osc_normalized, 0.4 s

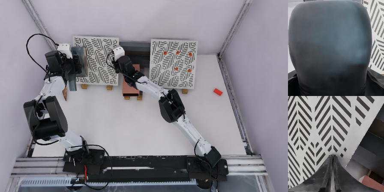R 533 221 126, 78 60 -18, 61 -79 1, 0. L 440 426 191, 90 5 -43, 5 -100 0, 65. Camera -173 -6 928, 51 4 -86, 8 -100 0

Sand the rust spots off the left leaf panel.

[-0.004, -0.001, -0.008, -0.002, -0.003, 0.002, 1.00, 0.081, 0.023, -0.136, -0.003, 0.009, 0.018, 0.42]
